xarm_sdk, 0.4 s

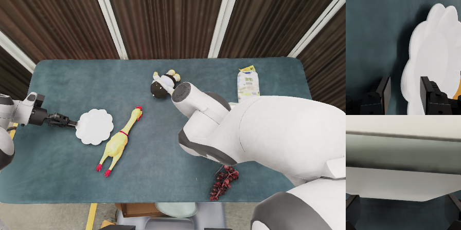R 483 -195 65, -4 -49 -87, -100 4 3, 80. L 503 442 29, -1 -77 -64, -1 -64 77, 30. Camera 215 -24 845, 39 2 -92, 3 -100 -1
right.set_servo_cartesian([482.6, -194.6, 64.5, 178.3, -29.3, -91.2])
right.set_gripper_position(796)
left.set_servo_cartesian([503.4, 442.0, 29.4, 129.9, 0.0, -0.7])
left.set_gripper_position(299)

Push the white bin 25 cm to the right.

right.set_servo_cartesian([488.8, -214.0, 63.4, 180.0, -30.3, -90.2])
left.set_gripper_position(302)
